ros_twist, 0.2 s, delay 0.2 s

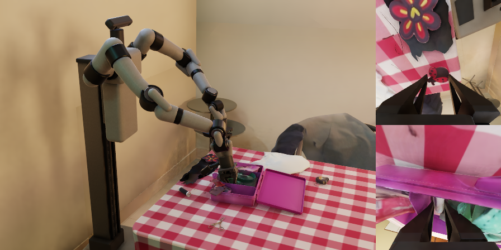R 567 -181 18, 29 -14 -95, -11 98 -18, 20. L 420 167 48, 2 1 -100, -92 39 -1, 46. Camera 906 -1659 837, -32 88 -34, 94 34 0

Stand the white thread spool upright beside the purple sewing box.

right_twist: {linear: {x: -0.001, y: 0.006, z: 0.002}, angular: {x: 0.03, y: -0.01, z: 0.00}}
right_gripper: {position: 0.016}
left_twist: {linear: {x: -0.030, y: -0.238, z: -0.003}, angular: {x: 0.00, y: 0.01, z: -0.27}}
left_gripper: {position: 0.041}
